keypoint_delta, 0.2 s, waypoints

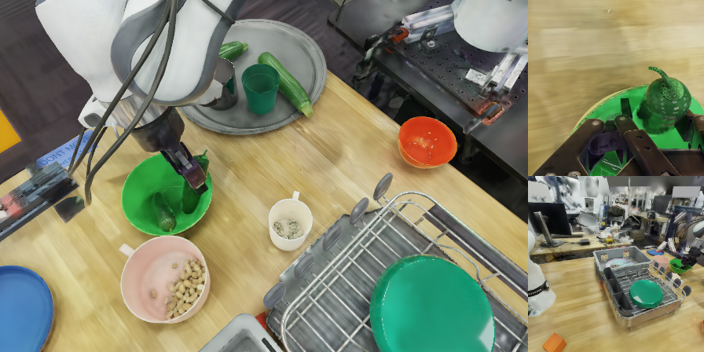R -121 567 271, 28 93 -22, 58 -35 -73, 44. Camera 626, 0 90 44, 100 0 0

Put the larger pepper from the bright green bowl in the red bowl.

R503494501526485467476515531
